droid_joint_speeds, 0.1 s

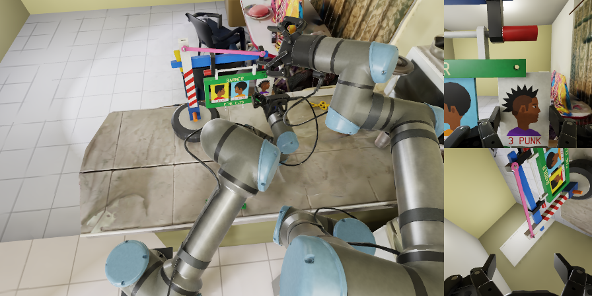R joints 67 -118 124 -150 -29 -259, 467 -108 511, 71 64 -31, -63 36 -69, 87. L joints -131 -151 -78 48 137 0, 654 -183 181, 100 9 1, 9 -100 -1, 74. Camera -155 49 945, 56 -3 -83, -9 -100 -3

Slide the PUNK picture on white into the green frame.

[0.00, 0.00, 0.00, 0.00, 0.00, 0.00, 0.00, 0.10, 0.10, -0.26, 0.16, -0.10, 0.00, 0.62]
